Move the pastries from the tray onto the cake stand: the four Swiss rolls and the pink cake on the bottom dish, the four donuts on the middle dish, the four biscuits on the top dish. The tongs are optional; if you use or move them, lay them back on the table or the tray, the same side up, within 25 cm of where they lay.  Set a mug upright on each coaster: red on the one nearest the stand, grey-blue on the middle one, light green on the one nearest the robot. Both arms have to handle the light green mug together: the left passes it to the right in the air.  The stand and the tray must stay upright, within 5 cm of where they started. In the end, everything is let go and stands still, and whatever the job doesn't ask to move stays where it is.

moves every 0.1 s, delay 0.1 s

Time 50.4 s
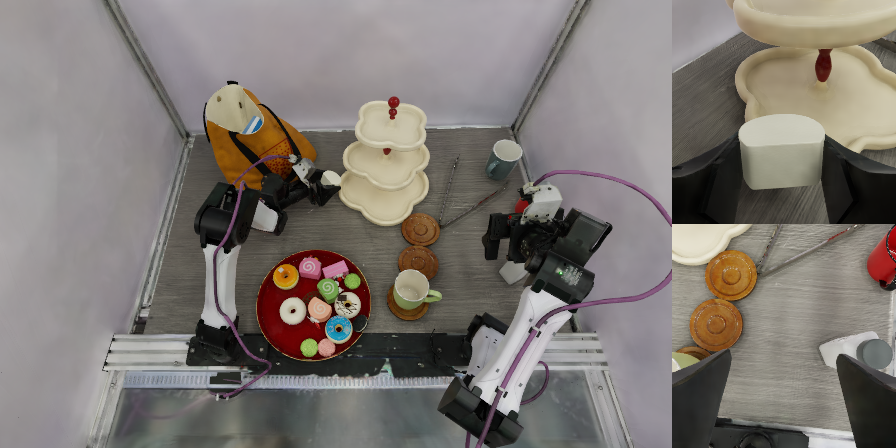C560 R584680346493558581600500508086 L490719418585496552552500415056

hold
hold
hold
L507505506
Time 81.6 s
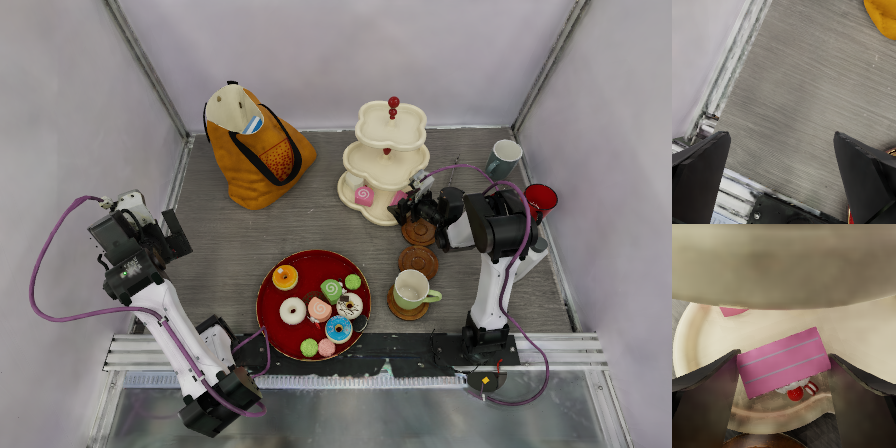C560 R536732407434523571573500568071 L394682345468564570591501542086

R501497503501502501515
R501498502
hold
R501502499
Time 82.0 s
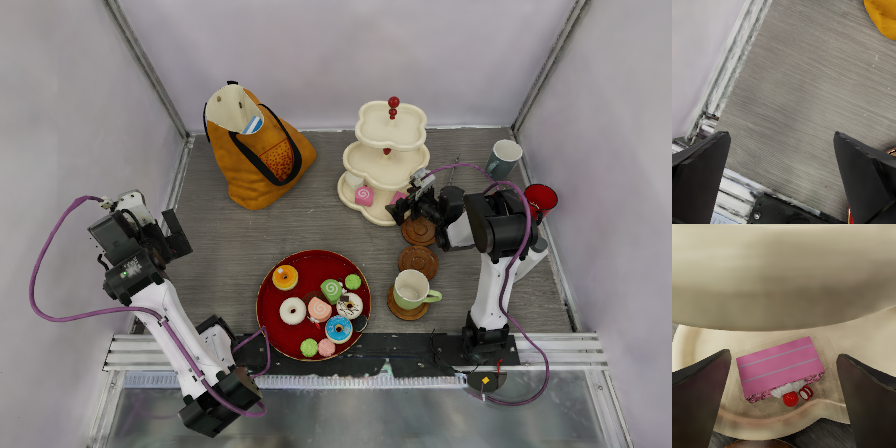C560 R536731408435521573574500567086 L394682345468564570591501542086

R500502498
R500502498
R500502498
R500502498
R500502498
R500502498
R500502498
R500502498
R500502499
R500502499
R500502499
R500502499
R500502499
R500502499
R505497492498499500500
R509492486497498499500
R513486480497498499500
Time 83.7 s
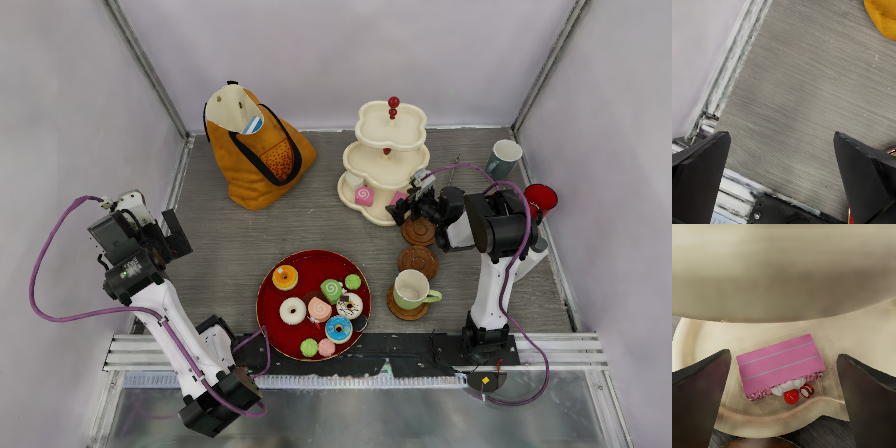C560 R536733406435524572574501567086 L394682345468564570591501542086

R516474479
R519464478
R521463475500497500500
R520467476499499499500
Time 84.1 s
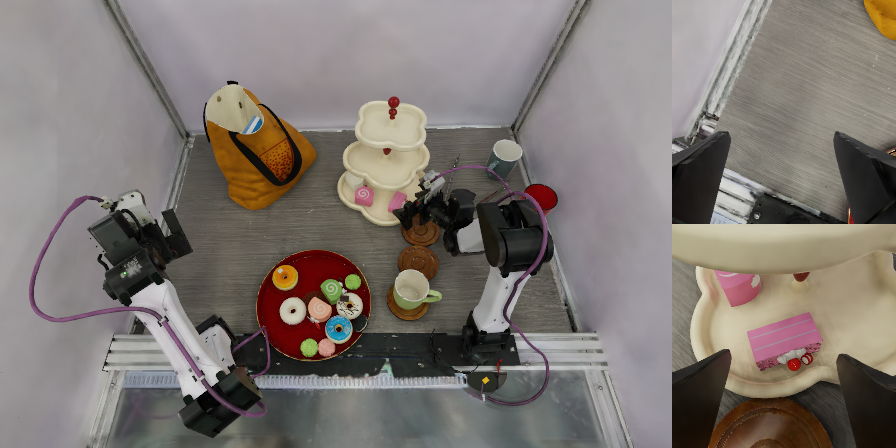C560 R543725400436524573575502566086 L394682345468564570591501542086

R518473478498501498500
R506485475495506496500
R497494470491510495500
R485498465490514493500
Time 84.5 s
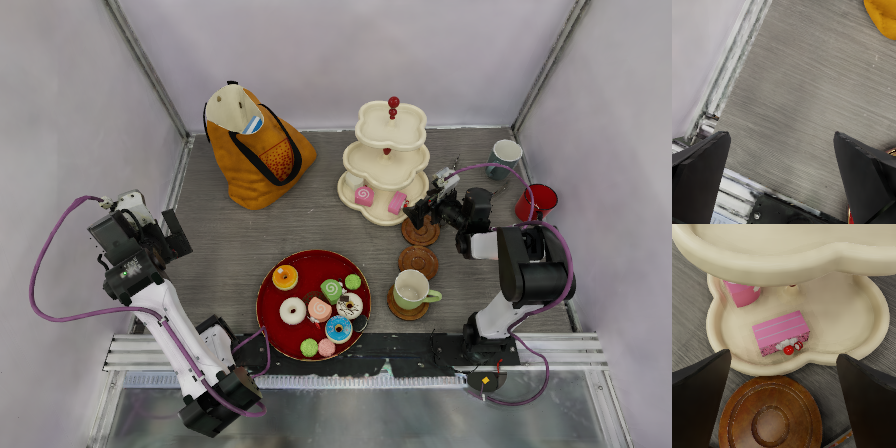C560 R547716393440525576579501561086 L394682345468564570591501542086

R477498463489516493500
R475501465489517493500
R479505469488519494500
R482509471488521494500
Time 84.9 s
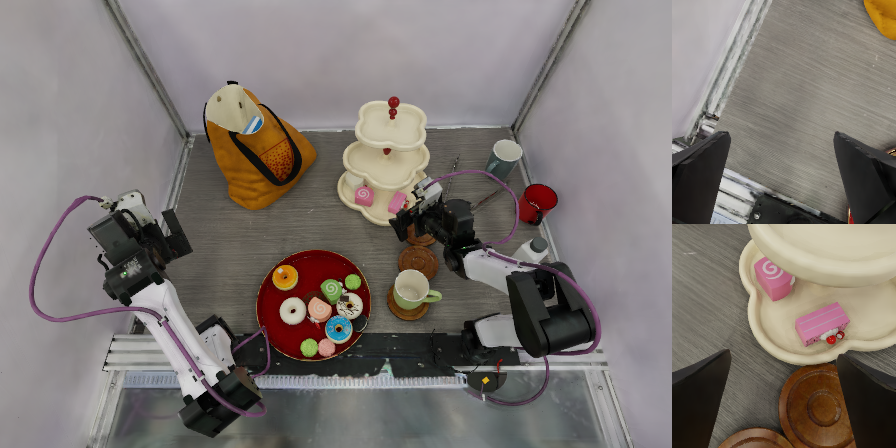C560 R533713382447532578583500556086 L394682345468564570591501542086

R483511471488521494500
R481508470489522494500
R480503472490523494500
R474497471491525495500
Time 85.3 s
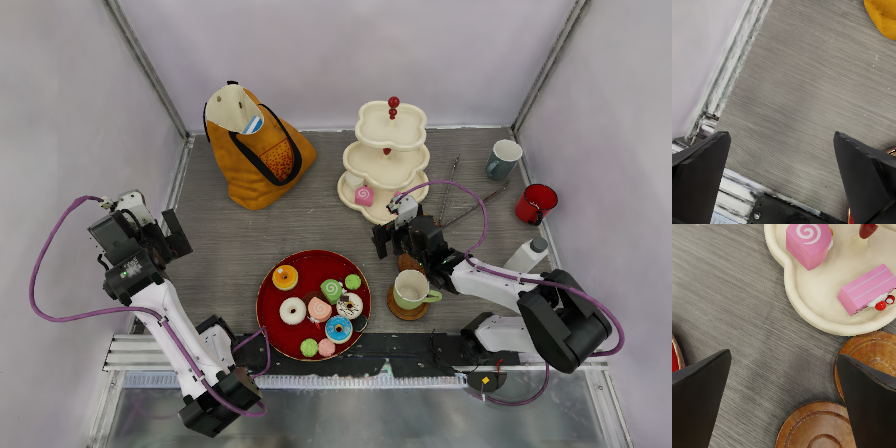C560 R522718369458546578588500547086 L394682345468564570591501542086

R470497469491526495500
R468505465489526495500
R470509463488525494500
R473509464489524494500
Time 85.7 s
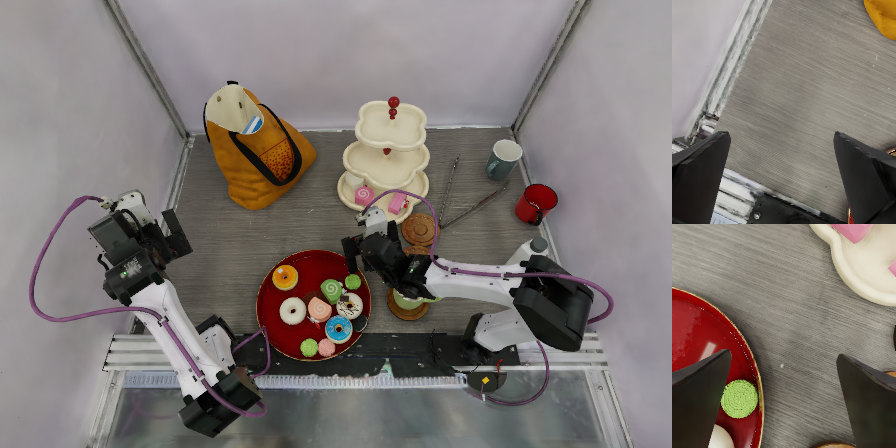C560 R505718357471556578594502534086 L394682345468564570591501542086

R475507465490523494500
R476506467492521495500
R477505469493519495500
R481502477495515495500
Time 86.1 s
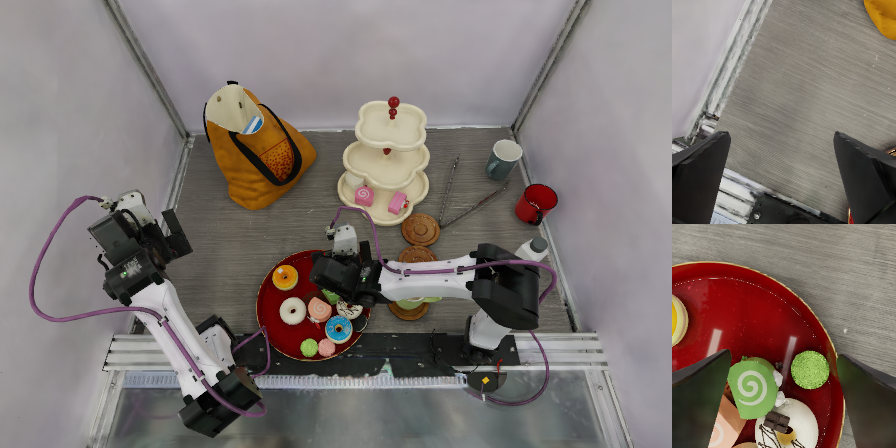C560 R490722345482565574598503520086 L394682345468564570591501542086

R484499484498510496500
R497496493500508496500
R506494499502506496500
R510492503503504496500
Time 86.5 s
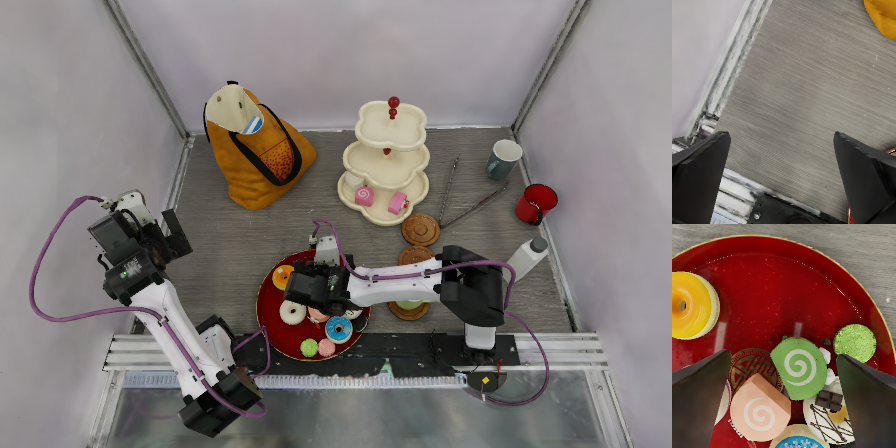C560 R483723340487569572599504514086 L394682345468564570591501542086

R509492504504503496500
R507491504504502496500
R507491505504502496500
R506492504503501497500
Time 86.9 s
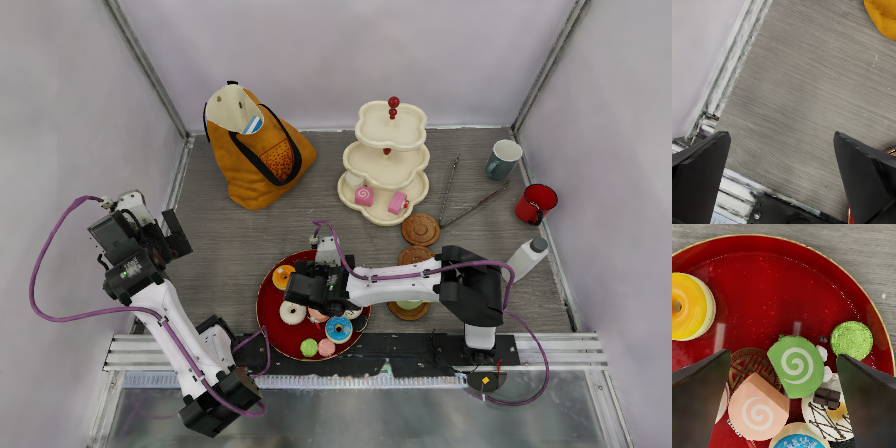C560 R484723341489568573599503512086 L394682345468564570591501542086

R505495502502501498500
R503498501
R501498500
R499498500
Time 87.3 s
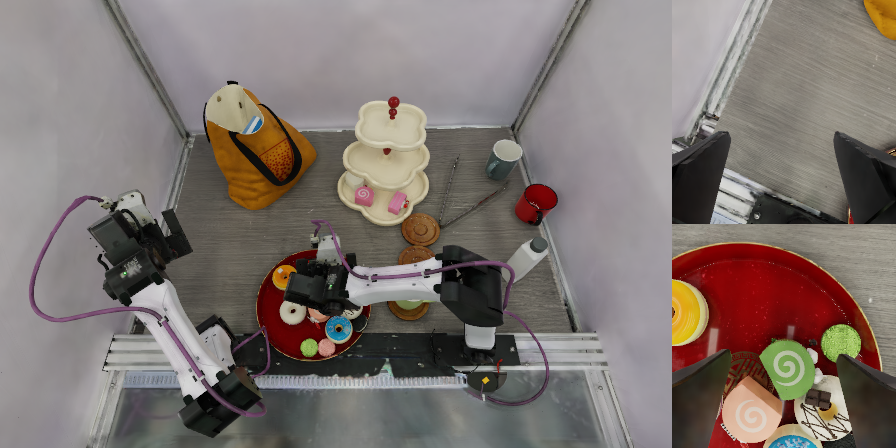C560 R486722341492567574599500511086 L394682345468564570591501542086

R498498499
R498499499
R498499499
R499499500
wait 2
R501505499503499502500
R503511499506498504500
R505521498505498503500
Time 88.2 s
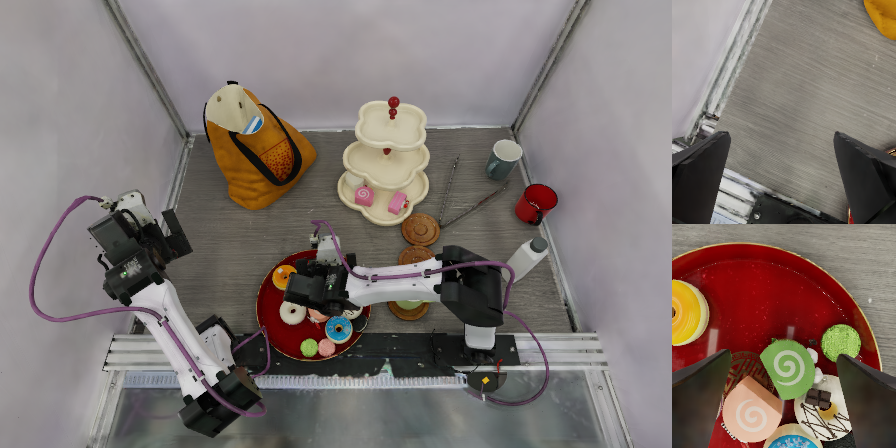C560 R486723341491566575599501511086 L394682345468564570591501542086

R506525498504498502500
R501522501502499502500
R500522502
R503524501
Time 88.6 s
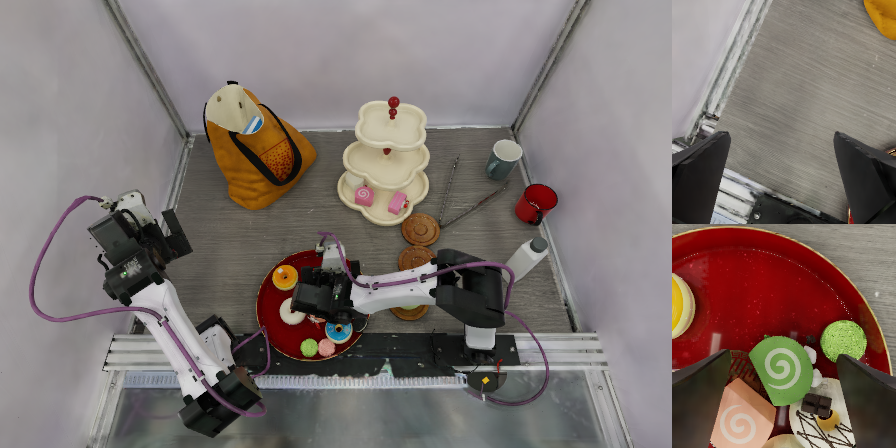C560 R487728340488564576599504512086 L394682345468564570591501542086

R507527500501499496500
R508523500501499495500
R507517501501499495500
R506513500501499496500
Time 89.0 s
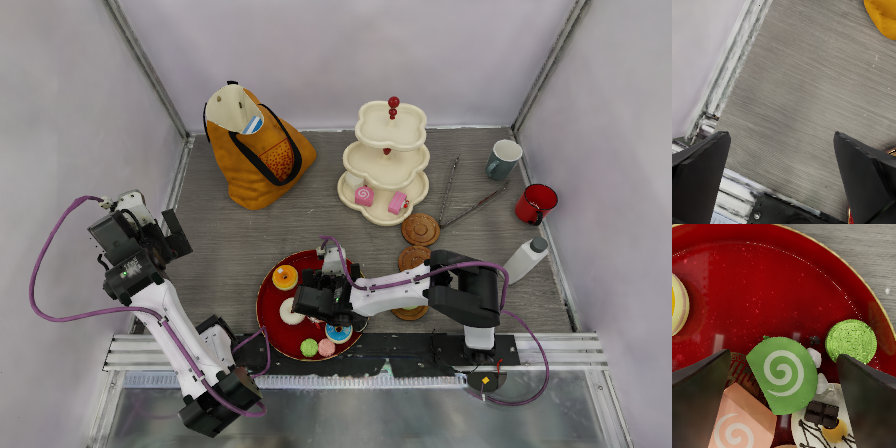C560 R487732340488564576599504512086 L394682345468564570591501542086

R507511500501499496500
R507512500500499496500
R508512500500499496500
R507511500500499496494
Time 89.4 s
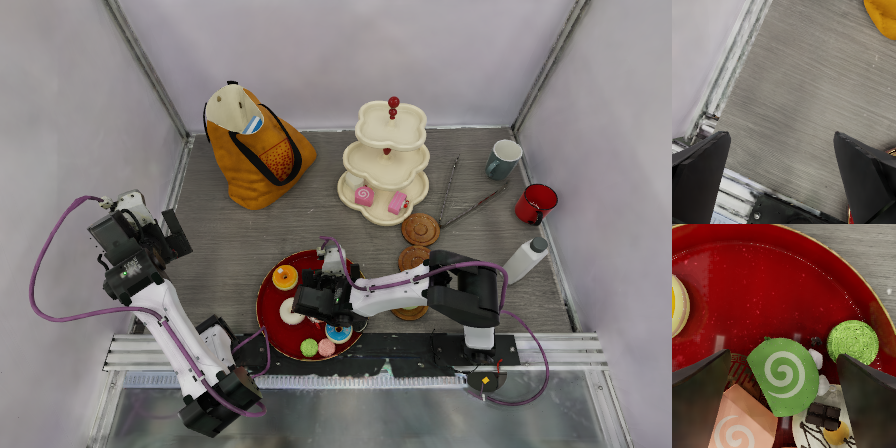C560 R487733340489564576599503512086 L394682345468564570591501542086

R505507500500499497494
R504505499500499497487
R504504499499499497487
R503504499499499497487
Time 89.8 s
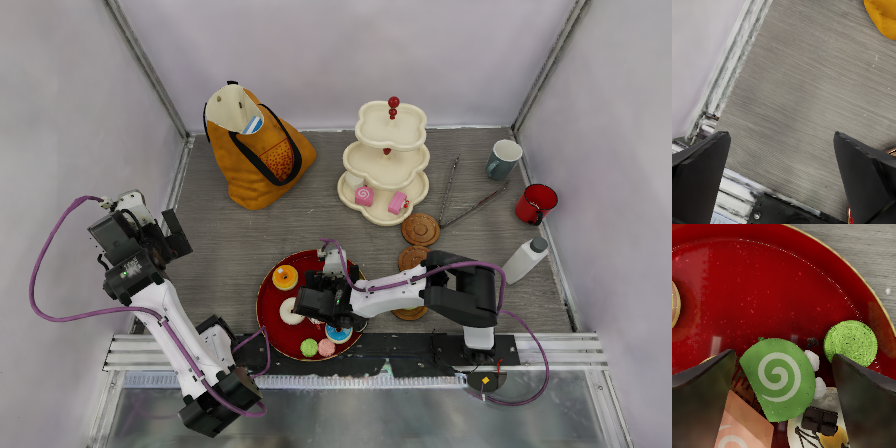C560 R488734341489563577599501513071 L394682345468564570591501542086

R502503499499499498487
R502502499499500499487
R501502498499500500487
R500500499499500501487
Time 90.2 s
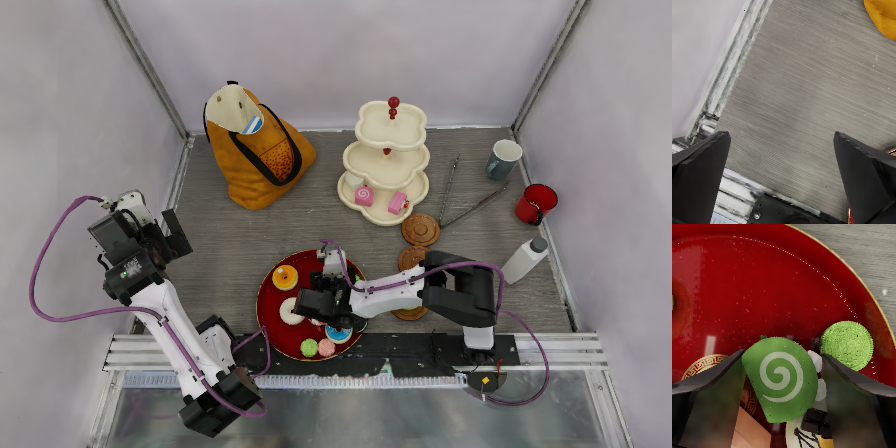C560 R489735341490563577599500513054 L394682345468564570591501542086

R499499499499500501487
R498499499499500501487
R498499499499500501487
R498499499499500501487
